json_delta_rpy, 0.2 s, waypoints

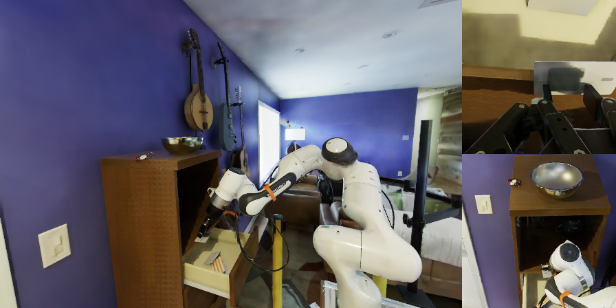R 601 -46 235, 51 14 -85, -22 97 2, 39. Camera 113 620 695, 43 -89 -12, -90 -43 -4

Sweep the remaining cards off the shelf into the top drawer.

{"arm": {"position": {"x": -31.4, "y": -3.9, "z": -12.0}, "rotation": {"roll": -1.7, "pitch": 2.6, "yaw": -1.0}}}
